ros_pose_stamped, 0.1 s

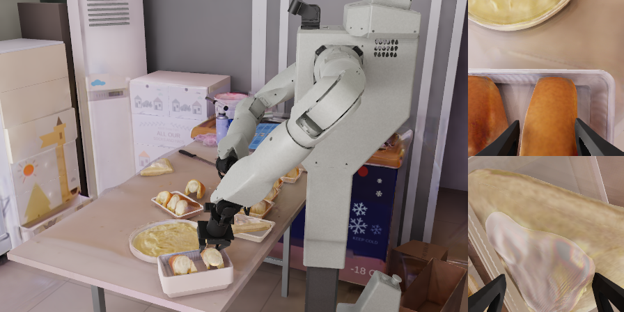R 319 131 56, -22 -1 -98, 65 75 -15, 75. L 374 459 110, 31 -29 -91, -90 -40 -18, 48. Camera 124 1788 903, 12 -93 -34, -99 -13 0
right_pose: {position: {x: 0.3194, y: 0.1313, z: 0.0563}, orientation: {x: -0.352, y: -0.930, z: 0.044, w: 0.099}}
right_gripper: {position: 0.0750}
left_pose: {position: {x: 0.3742, y: 0.4586, z: 0.1101}, orientation: {x: 0.808, y: -0.548, z: 0.214, w: 0.034}}
left_gripper: {position: 0.0483}

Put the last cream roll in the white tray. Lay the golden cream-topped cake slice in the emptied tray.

right_pose: {position: {x: 0.3201, y: 0.1317, z: 0.0471}, orientation: {x: -0.351, y: -0.930, z: 0.043, w: 0.098}}
right_gripper: {position: 0.0740}
left_pose: {position: {x: 0.3762, y: 0.4589, z: 0.0988}, orientation: {x: 0.809, y: -0.547, z: 0.212, w: 0.032}}
left_gripper: {position: 0.0478}
